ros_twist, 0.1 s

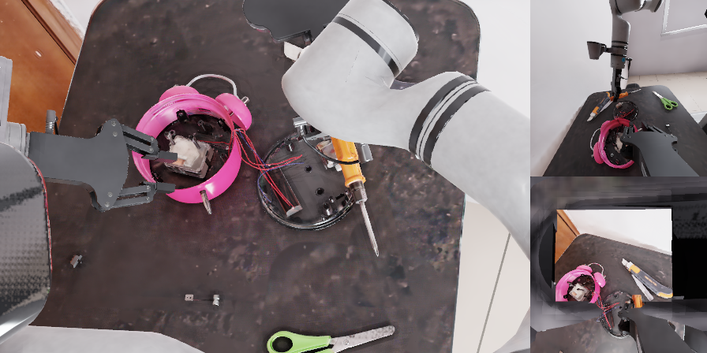R 382 -84 56, 30 17 -94, 30 -95 -8, 20. L 311 86 104, 11 -79 -61, -98 1 -20, 25. Camera 1 -200 847, 37 22 -90, 8 -98 -20

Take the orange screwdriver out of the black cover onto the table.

right_twist: {linear: {x: -0.040, y: -0.063, z: -0.018}, angular: {x: -0.09, y: 0.03, z: -0.18}}
right_gripper: {position: 0.009}
left_twist: {linear: {x: 0.000, y: 0.000, z: 0.000}, angular: {x: 0.00, y: 0.00, z: 0.00}}
left_gripper: {position: 0.024}
